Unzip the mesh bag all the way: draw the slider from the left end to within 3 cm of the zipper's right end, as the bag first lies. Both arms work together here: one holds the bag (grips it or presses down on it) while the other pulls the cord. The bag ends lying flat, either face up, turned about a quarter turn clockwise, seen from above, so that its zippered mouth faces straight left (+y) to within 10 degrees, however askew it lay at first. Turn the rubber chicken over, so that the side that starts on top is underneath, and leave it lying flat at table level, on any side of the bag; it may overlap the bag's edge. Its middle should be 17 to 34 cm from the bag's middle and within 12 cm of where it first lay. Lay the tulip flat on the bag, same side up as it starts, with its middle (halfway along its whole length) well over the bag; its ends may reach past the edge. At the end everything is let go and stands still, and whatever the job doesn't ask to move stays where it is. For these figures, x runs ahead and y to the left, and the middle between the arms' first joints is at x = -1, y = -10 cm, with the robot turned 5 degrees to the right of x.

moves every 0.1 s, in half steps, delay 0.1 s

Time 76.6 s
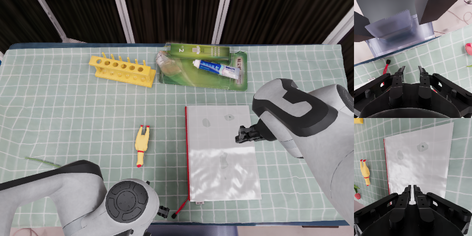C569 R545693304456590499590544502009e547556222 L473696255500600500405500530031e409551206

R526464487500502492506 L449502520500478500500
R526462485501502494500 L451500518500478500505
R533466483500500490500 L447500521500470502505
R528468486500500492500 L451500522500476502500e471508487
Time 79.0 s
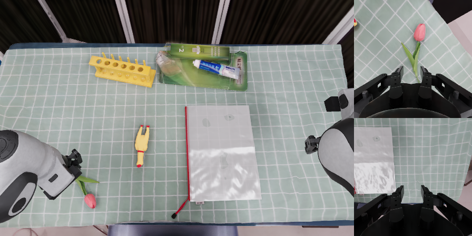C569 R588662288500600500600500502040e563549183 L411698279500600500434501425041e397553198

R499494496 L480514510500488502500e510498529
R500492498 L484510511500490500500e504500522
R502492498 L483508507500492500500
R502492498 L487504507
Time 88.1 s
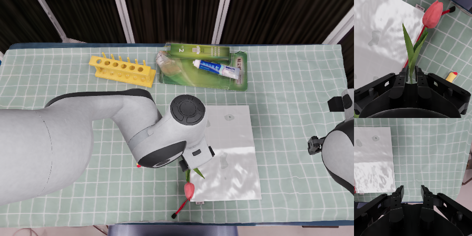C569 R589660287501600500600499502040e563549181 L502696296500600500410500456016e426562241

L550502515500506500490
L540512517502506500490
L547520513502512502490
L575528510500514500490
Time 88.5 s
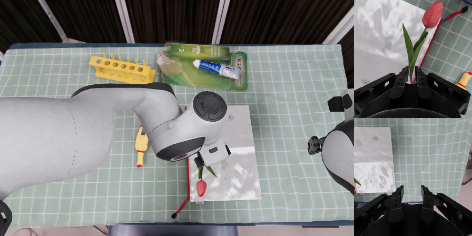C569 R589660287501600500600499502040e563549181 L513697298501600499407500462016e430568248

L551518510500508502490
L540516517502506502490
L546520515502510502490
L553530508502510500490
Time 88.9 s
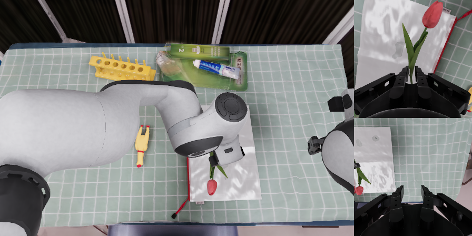C569 R589660287501600500600499502040e563549181 L524702300500600499405500469016e436574254

L534530508
L504520511
L502518510
L503514504
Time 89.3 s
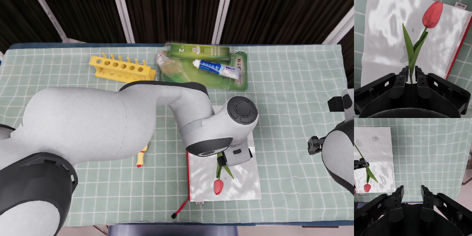C569 R589660287501600500600499502040e563549181 L530707300500600499404500472016e440580258

L505506503e512500498
L503498504502500500527e509494494
L501498504502500500527
L500498502500500500526
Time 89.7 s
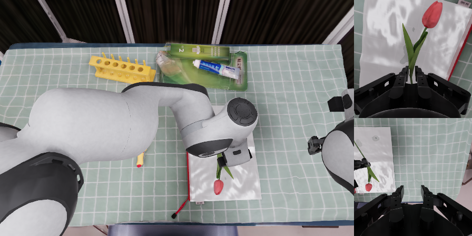C569 R589660287501600500600499502040e563549181 L530709300500600499404500473020e441581258

L498498502500500500517
L500472502500500500508
L500448500
L480416490
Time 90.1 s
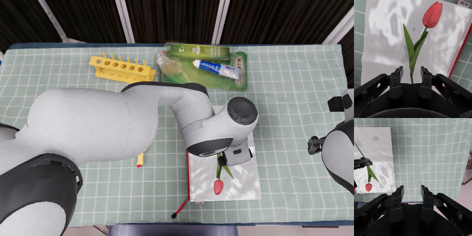C569 R589660287501600500600499502040e563549181 L530708301500600499404500472042e441580258

L459408479
L437410468
L430416465
L429420461
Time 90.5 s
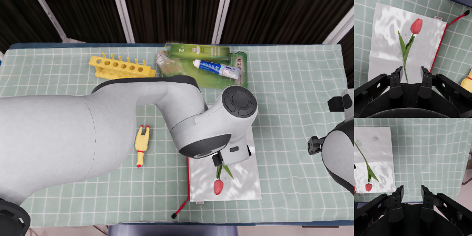C569 R589660287501600500600499502040e563549181 L524690298500600500404500472042e435568247

L431420463e494424367
L459452478e507454409
L486486491
L511506496
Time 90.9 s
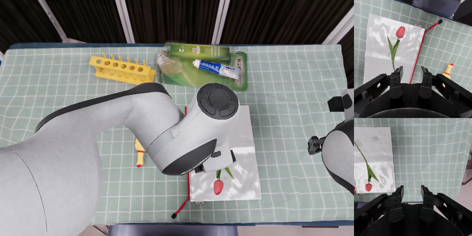C569 R589660287501600500600499502040e563549181 L511675292499600500404499472042e432554225

L501504504
L497498505
hold
hold
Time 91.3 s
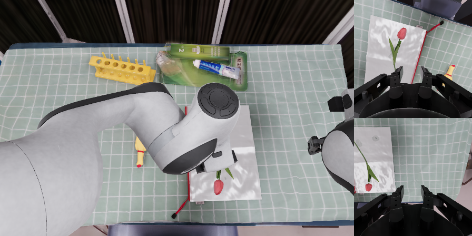C569 R589660287501600500600499502040e563549181 L512676292500600500404500473042e432554226

hold
hold
hold
hold
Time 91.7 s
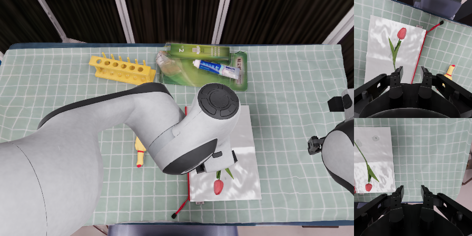C569 R589660287501600500600499502040e563549181 L512676292500600500404500472042e432554226

hold
hold
hold
hold
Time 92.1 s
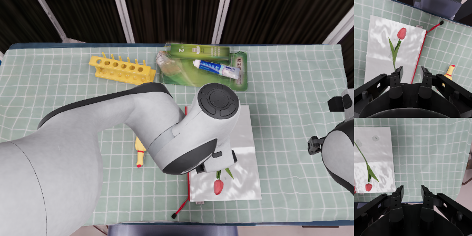C569 R589660287501600500600499502040e563549181 L512676292500600500404500472042e432554226

hold
hold
hold
hold
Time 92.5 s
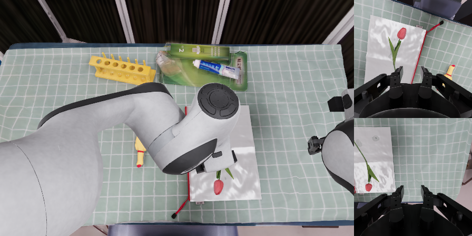C569 R589660287501600500600499502040e563549181 L512676292500600500404500472042e432554226

done
